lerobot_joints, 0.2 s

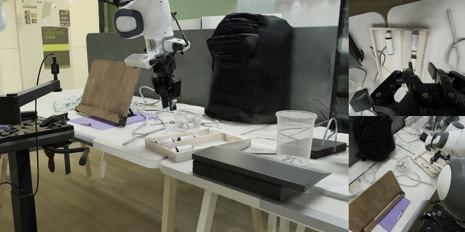R joints -66 43 4 -91 9 138 -58, 352 -633 137, 16 -2 -99, 21 98 1, 42. Camera -435 -1421 337, 70 68 -21, 70 -72 0
{"j1.pos": -66.1, "j2.pos": 42.8, "j3.pos": 4.0, "j4.pos": -90.7, "j5.pos": 9.0, "j6.pos": 138.0, "j7.pos": -57.7, "grip.pos": 47}

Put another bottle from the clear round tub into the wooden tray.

{"j1.pos": -65.6, "j2.pos": 42.2, "j3.pos": 3.0, "j4.pos": -91.5, "j5.pos": 8.1, "j6.pos": 137.7, "j7.pos": -56.3, "grip.pos": 47}
